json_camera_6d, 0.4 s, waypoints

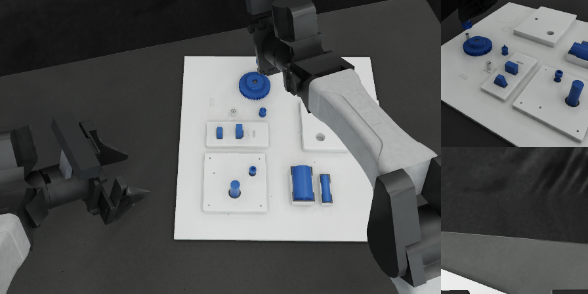R 80 -176 859, -28 -47 84, 94 -30 14, 12. L -144 48 725, 78 -25 57, 53 76 -38, 73. Camera 763, -1 -44 -90
{"right": {"position": [0.080, -0.176, 0.859], "rotation": [-0.188, -0.831, -0.523, 0.942, -0.303, 0.143], "gripper": 0.012}, "left": {"position": [-0.144, 0.048, 0.725], "rotation": [0.339, -0.598, -0.726, 0.525, 0.761, -0.381], "gripper": 0.073}}

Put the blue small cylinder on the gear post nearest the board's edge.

{"right": {"position": [0.078, -0.172, 0.872], "rotation": [-0.180, -0.827, -0.532, 0.947, -0.292, 0.133], "gripper": 0.000}, "left": {"position": [-0.144, 0.048, 0.726], "rotation": [0.339, -0.598, -0.726, 0.525, 0.761, -0.381], "gripper": 0.073}}
